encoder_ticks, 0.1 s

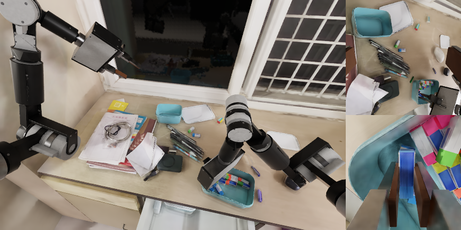R joints 155 -91 -136 -101 62 132 42, 397 -140 48, 6 4 -100, 60 -80 0, 10. L joints -150 -99 109 -99 -48 112 -52, 667 152 340, 26 -66 -70, -22 -75 63, 74. Torso joints 474. Base. Camera 134 2 629, 72 0 -69, 0 -100 0
3807,1014,496,895,2748,3545,2529,10,337,918,3293,925,1500,3317,1456,74,474,0,0,2048

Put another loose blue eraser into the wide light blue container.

3789,1012,505,894,2726,3547,2512,7,337,918,3293,925,1500,3317,1456,74,474,0,0,2048
